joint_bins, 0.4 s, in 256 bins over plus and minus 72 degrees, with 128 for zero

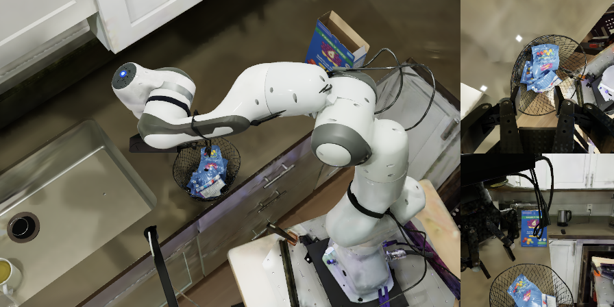R joints 5 15 46 -105 -14 97 87, 371 368 178, -15 -30 -94, -47 -82 33, 51. Camera -312 486 1575, 40 -15 -90, -34 -94 0

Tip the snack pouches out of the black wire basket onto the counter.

135 139 125 136 124 127 136 129
